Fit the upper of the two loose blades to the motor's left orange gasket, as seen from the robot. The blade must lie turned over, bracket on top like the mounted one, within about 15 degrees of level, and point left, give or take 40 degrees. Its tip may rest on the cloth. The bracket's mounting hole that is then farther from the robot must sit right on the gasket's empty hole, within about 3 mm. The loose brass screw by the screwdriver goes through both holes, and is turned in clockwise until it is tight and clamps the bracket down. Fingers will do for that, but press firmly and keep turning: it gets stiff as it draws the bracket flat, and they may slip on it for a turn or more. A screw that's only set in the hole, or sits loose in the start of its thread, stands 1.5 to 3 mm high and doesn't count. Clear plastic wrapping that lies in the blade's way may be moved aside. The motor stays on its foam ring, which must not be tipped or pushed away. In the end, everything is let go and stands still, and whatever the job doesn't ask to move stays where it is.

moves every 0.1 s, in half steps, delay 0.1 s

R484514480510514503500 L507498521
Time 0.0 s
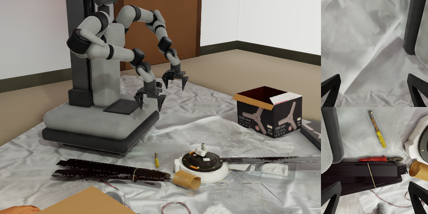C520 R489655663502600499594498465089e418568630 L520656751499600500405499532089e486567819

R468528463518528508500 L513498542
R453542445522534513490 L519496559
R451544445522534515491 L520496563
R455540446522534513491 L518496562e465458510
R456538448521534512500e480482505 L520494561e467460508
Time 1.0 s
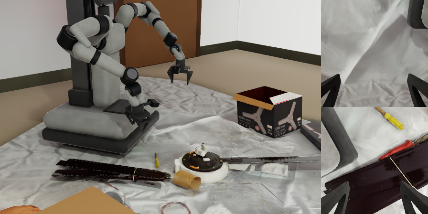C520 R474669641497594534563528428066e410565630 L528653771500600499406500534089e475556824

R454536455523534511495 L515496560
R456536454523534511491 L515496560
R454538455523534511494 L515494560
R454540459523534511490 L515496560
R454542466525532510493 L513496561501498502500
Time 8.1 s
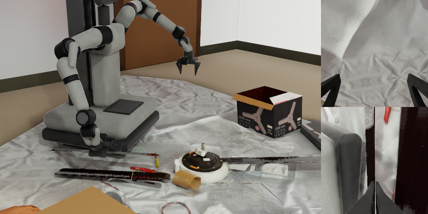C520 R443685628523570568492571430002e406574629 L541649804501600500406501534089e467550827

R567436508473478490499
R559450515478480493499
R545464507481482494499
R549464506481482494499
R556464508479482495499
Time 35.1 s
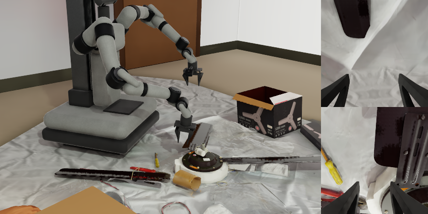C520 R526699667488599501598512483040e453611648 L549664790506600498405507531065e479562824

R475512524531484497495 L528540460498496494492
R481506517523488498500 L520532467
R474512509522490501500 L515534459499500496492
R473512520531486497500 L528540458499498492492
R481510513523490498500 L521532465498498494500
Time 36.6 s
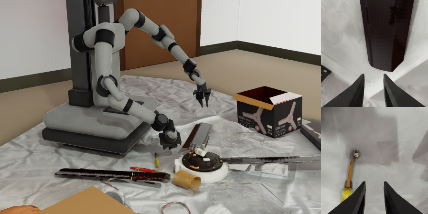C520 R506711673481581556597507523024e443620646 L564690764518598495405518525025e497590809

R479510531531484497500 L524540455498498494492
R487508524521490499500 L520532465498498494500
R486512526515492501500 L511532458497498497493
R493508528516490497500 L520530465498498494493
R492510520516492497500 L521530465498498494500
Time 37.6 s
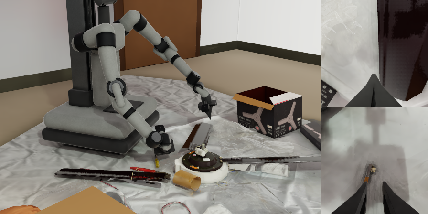C520 R500716678476568569595500532020e452626657 L572702752524597494406524522000e500603797

R498506513 L508510487
R498506513e512506517 L507508489
R502502512e514504516 L504508488499500498500
R505500513504496499500 L504508486
R512496509502496495500 L506506487
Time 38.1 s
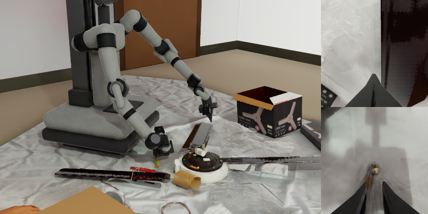C520 R498718678475568569595501533020e453627659 L573705750524597495405525521000e501606793

R503502514e508504512 L507504489497500497500
R501502515e512500509 L503502490
R507498508 L500502494
R515492505 L500502494
R513494506 L502500493
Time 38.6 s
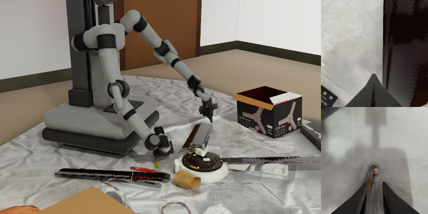C520 R497719679474567569594501534020e453628660 L573705749525597494406526520000e501607793

R509494507 L502500493
R512494509 L501500496
R506496506
R504498501
hold
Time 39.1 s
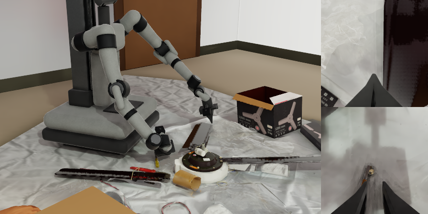C520 R499718680475567569594500534020e454628660 L573705748525597494406526521000e501607792

hold
hold
hold
R499508503
R499514504
R496518512
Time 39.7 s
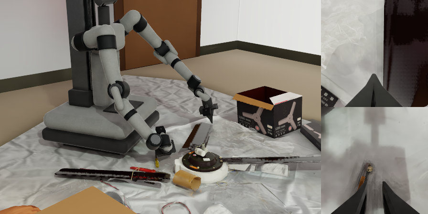C520 R500719679476568569594499534020e453629661 L574705748526596494406526521000e501607792

R494518519501498502500
R498508513e511508524
R504500505e511500513
hold
hold
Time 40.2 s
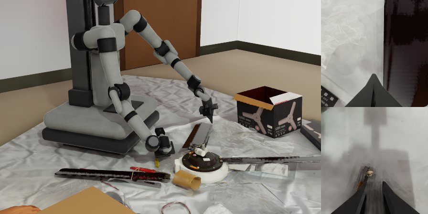C520 R498721681475568569594500534020e453633666 L574705748526596494406526521000e501607792

hold
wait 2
R496502499499496498500
R492502501497494499500
R492504503497494499500
R491504503497492499500e513486493
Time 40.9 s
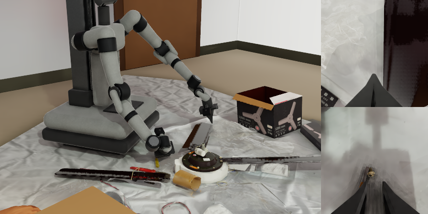C520 R498722682473569568593500538020e454632666 L574705748526596494406526521000e501607792

R491502499e522474486
R493500498
R498498501
R496500501
R497500497
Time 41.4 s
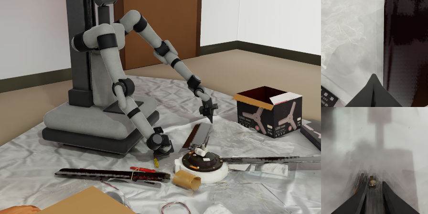C520 R496722684471569566592499540020e458627664 L574705748526596494406526521000e501607792

R498500494
R496502495
R496502495
R496502495
R496502495
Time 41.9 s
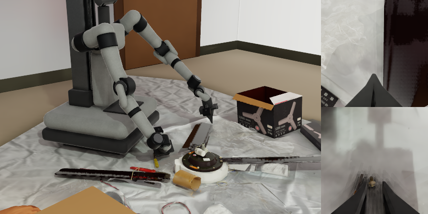C520 R496722684472569566592499540020e459626663 L574705748526596494406526521000e501607792

R497502497
hold
hold
hold
R499502503
R496506506
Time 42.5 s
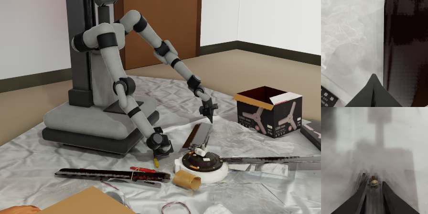C520 R496722684472569566592499540020e459626663 L574705748526596494406526521000e501607792

R494508506
R496506506
R496508506
R496512508
R494512508501500502481
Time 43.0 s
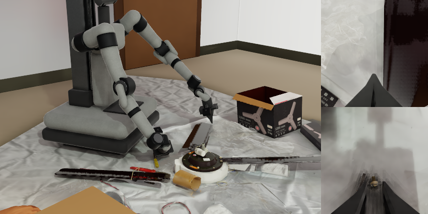C520 R496722684471570565591498542020e459626663 L574705748526596494406526521000e501607792

R494512508499502503480
R500500500500500500492
R500500500500500500493
R495504504501500502493
R495504504501500502493
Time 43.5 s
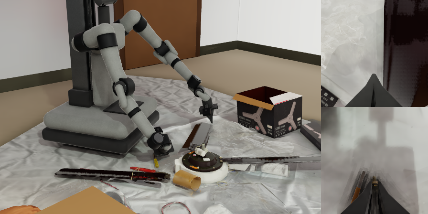C520 R496722683471571564590498543008e459626663 L574705748526596494406526521000e501607792

R499502503
R501502504
R499502504
R499502504
hold
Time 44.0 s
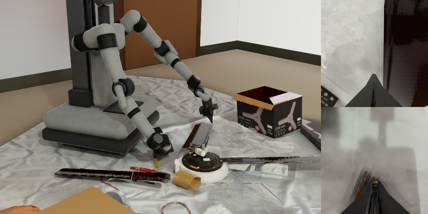C520 R496722683470571564590498544008e459626663 L574705748526596494406526521000e501607792

R501496504501512502493
R503490503501522504493
R508490493501526504493
R518492491501528502493
R516500492503528501493
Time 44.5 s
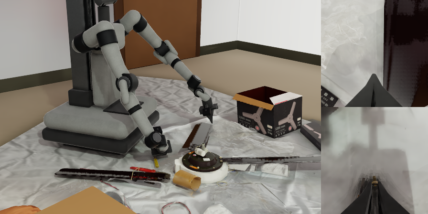C520 R496721685480568571596500527008e463620662 L574705748526596494406526521000e501607792

R513502493503526501493
R509506495502520499493
R502508495500512500493
R504504494500506500514
R506504494500504500513
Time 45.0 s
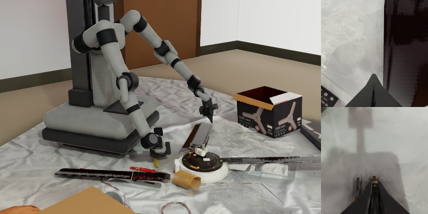C520 R497722684488567574599500516008e463619661 L574705748526596494406526521000e501607792

R504504494498504501511
R498504494
R498502494
R498502494
R498502494
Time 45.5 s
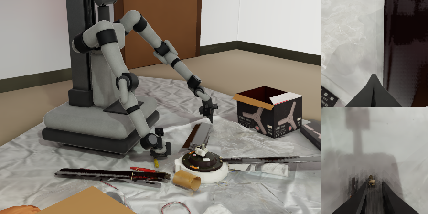C520 R498722685491566574599499513019e463619661 L574705748526596494406526521000e501607792

R499502496
R499502496
R499502496
R496502495
R497502497
R497502497
R497502497
R499502496
R499502496
R497498499500492500500
R492496503500486500500
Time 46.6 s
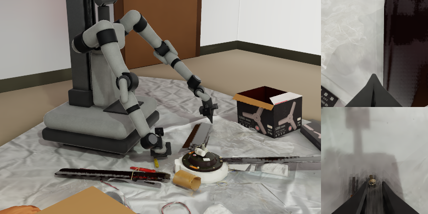C520 R498722684489567574599500515019e463619661 L574705748526596494406526521000e501607792

R493496509500484500500
R494498513501482497500
R496502514501486497500
R496506514504494499500
R498506513504498499481
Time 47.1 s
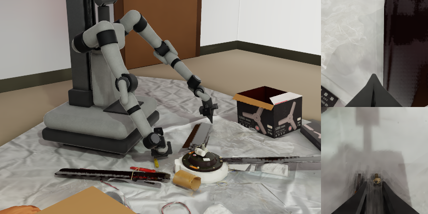C520 R497722684481568571597500526019e462621661 L574705748526596494406526521000e501607792

R496506514504502501481
R505498513504506499492e498508505
R510500516503506497500
R500500500500500500505
R500500500500500500505
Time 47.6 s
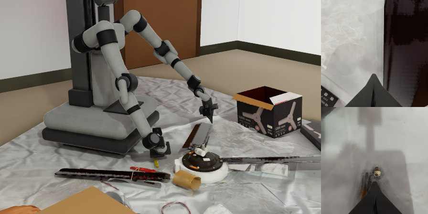C520 R495722683480568570596501526000e462620661 L574705748526596494406526521000e501607792

R503498503502500499505
R508498504501500497505
R506498504501500497505
R504498505502500499505
R506496504501502497505
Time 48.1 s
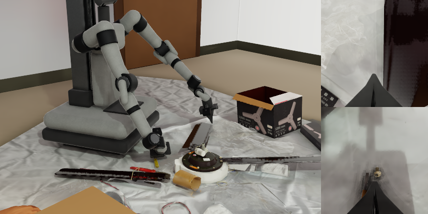C520 R495722683479568570596502527000e462620661 L574705748526596494406526521000e501607792

R511492507504502494510
R517488511506502494510
R512490510504496494513
R505494513503492497508
R499496515503494497500
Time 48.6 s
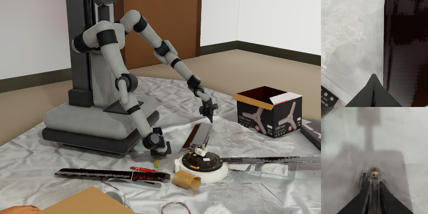C520 R496722683480568571596500527014e462620661 L574705748526596494406526521000e501607792

R499496520
R502496516
R505494513
R505494515
R505494515
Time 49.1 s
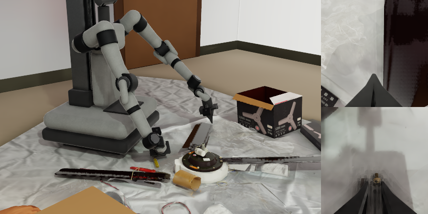C520 R494722685479567571596500528016e463620661 L574705748526596494406526521000e501607792

R505496513
R505496513
R505496513
R504496511
R503496508
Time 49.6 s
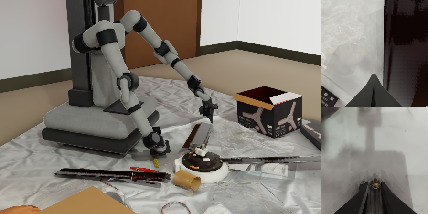C520 R494722687479567571596499529016e464620662 L574705748526596494406526521000e501607792

R503496508
R503496508
R503496508
R504496505
R503498503
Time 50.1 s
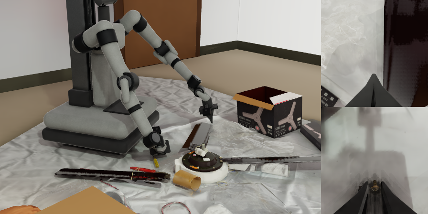C520 R494722688479567571596499529016e464620662 L574705748526596494406526521000e501607792

hold
hold
R503498501500500500484
R502498499500500500484
R502498499500500500493
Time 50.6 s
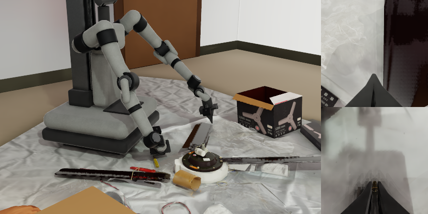C520 R495722688479567571596499529008e464619662 L574705748526596494406526521000e501607792

R500500500500500500493
R500500500500500500493
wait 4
R502492499
R506484498
R515476495500494500493
R523474492499488498493
R518484496499492498493
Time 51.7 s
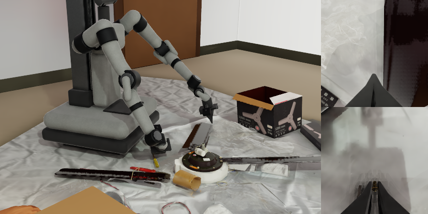C520 R495718687475567570594500533008e466617662 L574705748526596494406526521000e501607792

R513492500
R504498501
hold
hold
Re492508503
Re480512499
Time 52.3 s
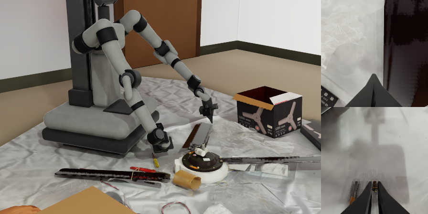C520 R498717688476567570594498534008e465617661 L574705748526596494406526521000e501607792

R499502496e459520485
R496502489e436524463
R492500496e424530453
R478504504504502505493e424536459
R470512500503500508493e429542474
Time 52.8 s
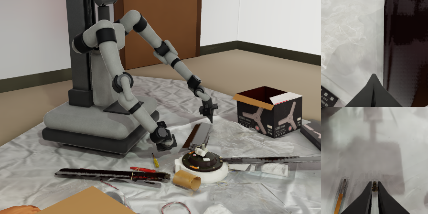C520 R501715687477568569594495535008e457620658 L574705748526596494406526521000e501607792

R473512503503502508493e435546489
R476508515502500506493
R476506521504498505493
R483504517504498505493
R491500510
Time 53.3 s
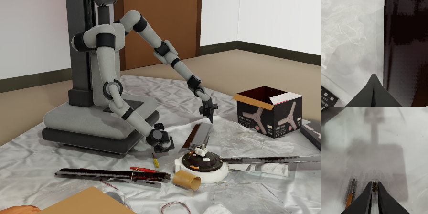C520 R498717685476568569594499533008e447627655 L574705748526596494406526521000e501607792

R495498510
R494500508
R489504506
R491504505
hold
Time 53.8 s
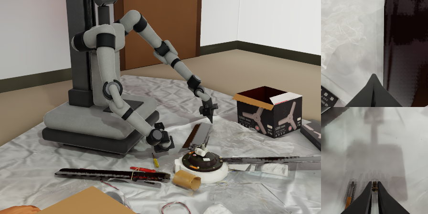C520 R498717687476567570594498535008e446627654 L574705748526596494406526521000e501607792

hold
hold
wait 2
R513462493496506499493
R523424487491512499493
R541424471481520494493
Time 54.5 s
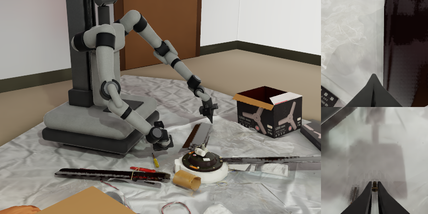C520 R497713689475567570594500533008e444625651 L574705748526596494406526521000e501607792

R548450451473528495493
R538470463473530497493
R531476474474530499493
R537476474474528499493
R546472469473528497493
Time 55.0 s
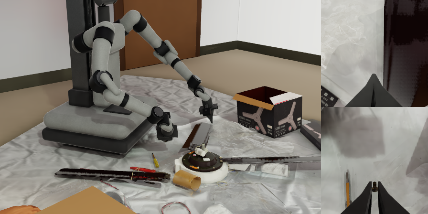C520 R507702682492581558600503508008e437612639 L574705748526596494406526521000e501607792

R547472471473528495493
R544476476473526497493
R546480473470522498493
R551480471468520499493
R560480478468516499493
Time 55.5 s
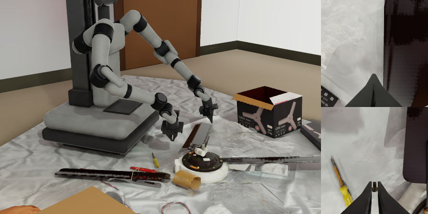C520 R517697673503594533598503481008e441605638 L574705748526596494406526521000e501607792

R565480479466514499493
R562488478465510504493
R561492476464506506493
R564494477464504506493
R565492479464504506493
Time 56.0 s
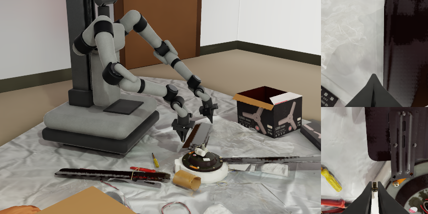C520 R531696665500600501596500471008e454604646 L574705748526596494406526521000e501607792

R560496483467502508493
R552498490472502506493
R538498499480500503493
R526506501486500503493
R521514499488500502493
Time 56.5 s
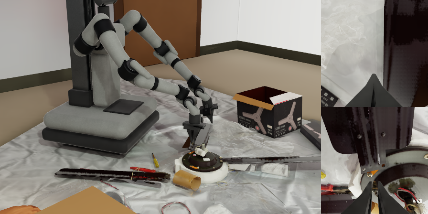C520 R540696661494598481595499468008e467604659 L574705748526596494406526521000e501607792

R516516498492500501493
R517512507494500500493
R511506507
R509506507
R508508506
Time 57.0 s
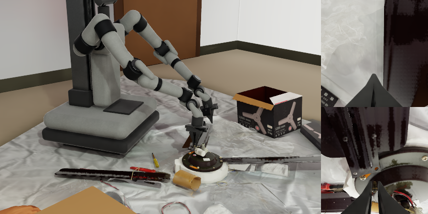C520 R542699660492596474594499466008e471606666 L574705748526596494406526521000e501607792

R506512504
R506512504
R506512504
R508506504
R506502504
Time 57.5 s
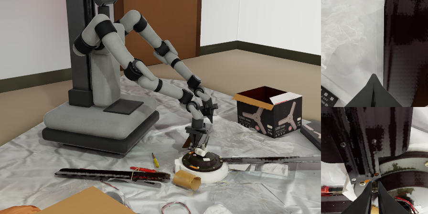C520 R542702660491596474594499466008e472607667 L574705748526596494406526521000e501607792

R508498504
R508498504
R507498502
R508498504
R505500502
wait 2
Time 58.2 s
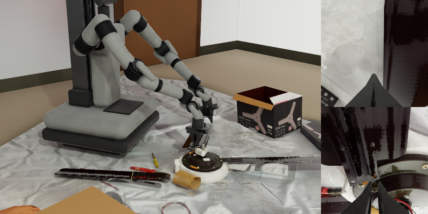C520 R543702660492596474594499467008e472607668 L574705748526596494406526521000e501607792

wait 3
R501502502
R501506504
R502508506
R500510506
R501510504
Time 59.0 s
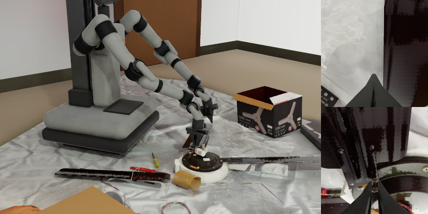C520 R543703661492596474594499467008e472607669 L574705748526596494406526521000e501607792

R501510502
R498510501
R499510503
R501506502
R501506502
